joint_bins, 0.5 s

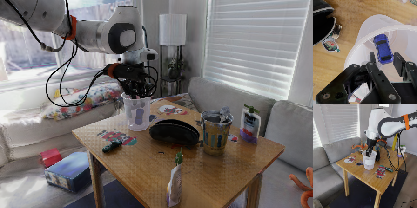R joints 1 7 12 -104 -1 119 0, 617 138 100, 13 4 -99, -25 97 1, 35. Camera 118 -456 411, 66 65 -38, 70 -71 -2

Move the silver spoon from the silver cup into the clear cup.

128 128 128 128 128 128 128 104
